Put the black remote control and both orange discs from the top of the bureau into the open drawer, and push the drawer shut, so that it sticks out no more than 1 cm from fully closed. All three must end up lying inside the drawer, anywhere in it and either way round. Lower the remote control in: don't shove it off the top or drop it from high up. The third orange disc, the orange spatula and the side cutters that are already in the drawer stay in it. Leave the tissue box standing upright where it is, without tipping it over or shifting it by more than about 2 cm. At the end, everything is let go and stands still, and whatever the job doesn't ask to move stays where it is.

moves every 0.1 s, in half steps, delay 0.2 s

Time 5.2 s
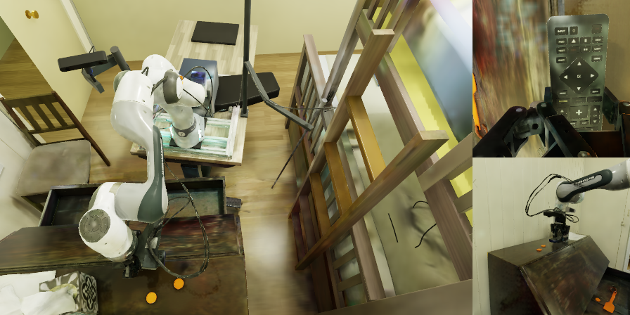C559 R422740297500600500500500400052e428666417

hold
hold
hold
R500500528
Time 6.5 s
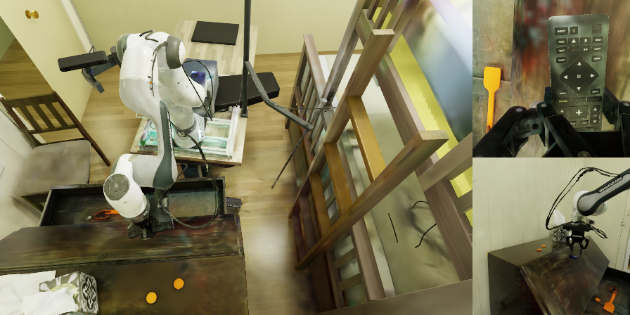C559 R422758332500600502522501402052e430651443

R499582597500474500490
R500582595500472500490
R500582592498472499490
R498582594497474500490
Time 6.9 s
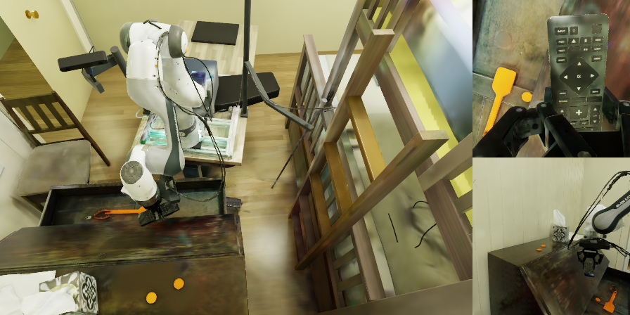C559 R422776352500600502541502409052e432648452

R498584594497476500490
R498586591497474500490
R496596574500478500490
R496608562500482500490
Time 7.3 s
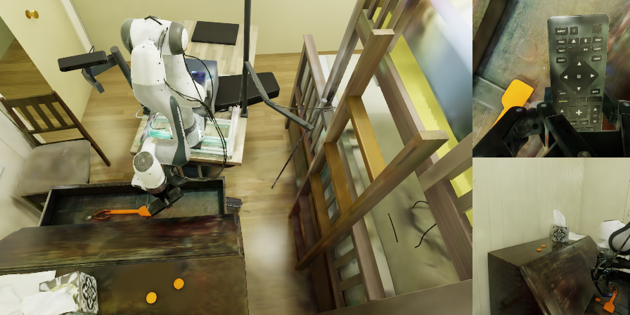C559 R422794372500600501559501419052e431648453

R498622532499488502490
R498626519
R497622503
R500614497
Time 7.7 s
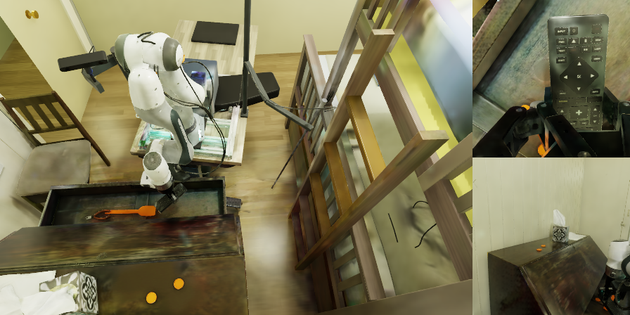C559 R421817384499600501567501426052e428654437

R499588494
R500566497
R498538496
R498528499
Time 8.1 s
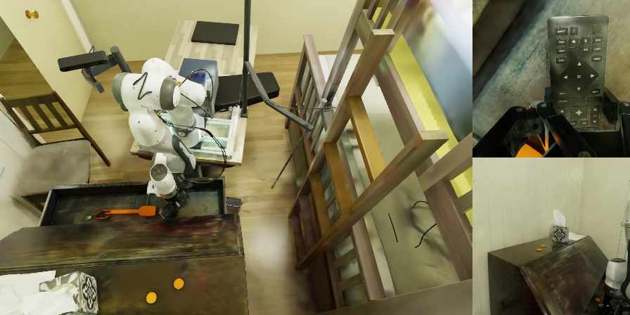C559 R422839384499600501567501426052e426670413

R500514500500498500520
R500506500500498500520
R498500499500500500520
R499500502500500500513
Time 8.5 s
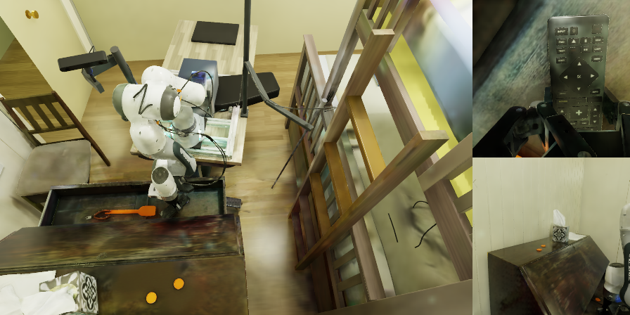C559 R421844384499600500568501427056e426675408

hold
hold
hold
hold
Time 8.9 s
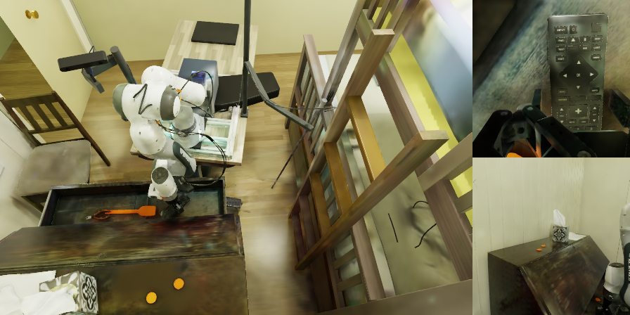C559 R421844384499600500568501427072e426674409

hold
R500468500
R500438500
R502394501
R503378500
R509372486501494498500
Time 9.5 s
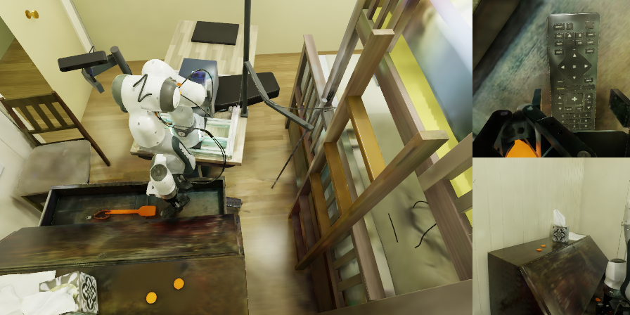C559 R421835383499600500568500427072e426668417

R510376475501490498500
R518384455503486500500
R524390445503484500500
R529402426501480498500
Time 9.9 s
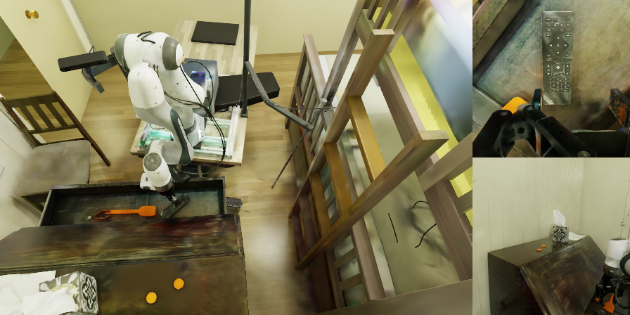C559 R422809379499600499572500430072e429651443

R530410419501476498500
R532418413501474498495
R535418410501474498495
R534418407501474498493
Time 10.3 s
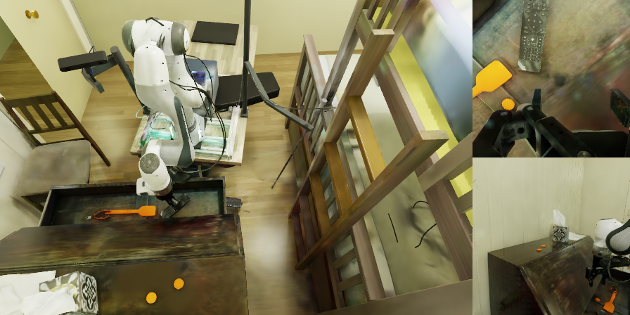C559 R428788363499600499582500443072e433648454

R533420406501472498500
R533420406503472500500
R533420408503474500500
R536420405503474500500
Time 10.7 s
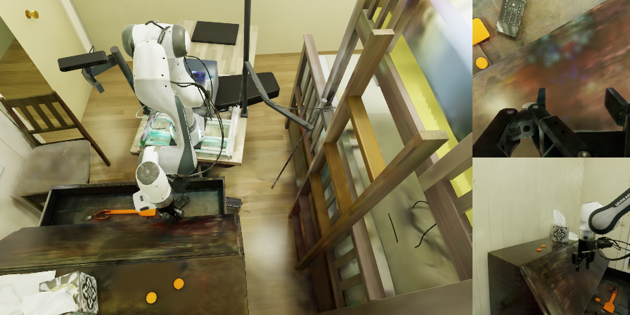C559 R434770343499600498592500461064e434649450

R534420407501472498500
R533424403501472498495
R534428398501474498495
R534444388503476500495
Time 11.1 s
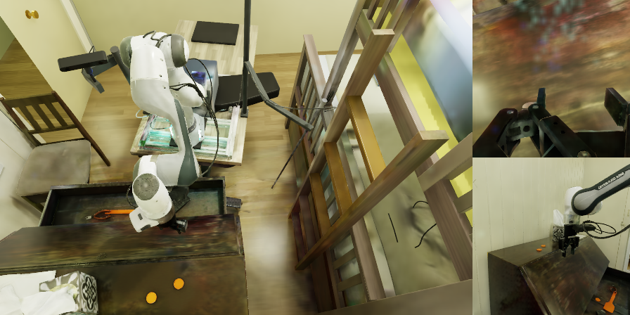C559 R441753324499600498598500481064e433653439

R535458381503476500500
R530476380503480500500
R527486385501484498500
R516494433501490498500
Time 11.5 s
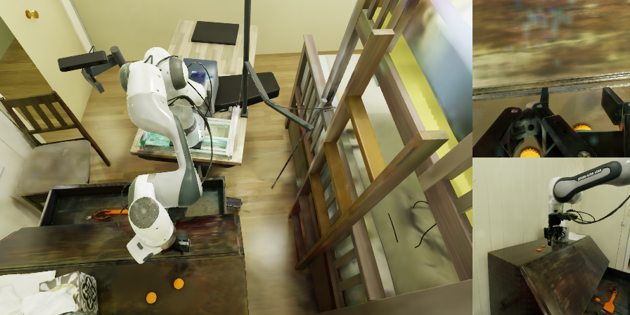C559 R447742300500600498600500498058e433663421

R512496453503494500500
R513494456500492500500
R513498464
R506506487
